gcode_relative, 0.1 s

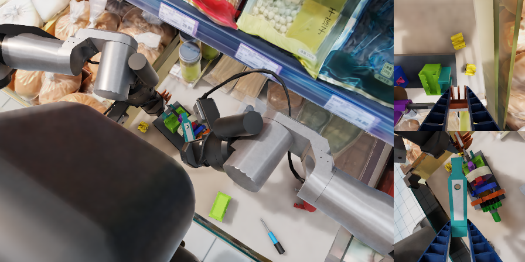R 269 -3 181, -2 47 -88, 78 -55 -31, 24. L 349 180 95, 17 -4 -99, 22 98 0, 24. Camera 112 -112 886, 28 18 -94, 54 -84 0

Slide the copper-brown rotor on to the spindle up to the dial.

T1 G91 G1 X3.5 Y-1.2 Z0.8 A0.7 B-2.1 C7.8 S0.0
T2 G91 G1 X-0.6 Y-1.2 Z-0.5 A-0.2 B0.1 C0.1 S0.0
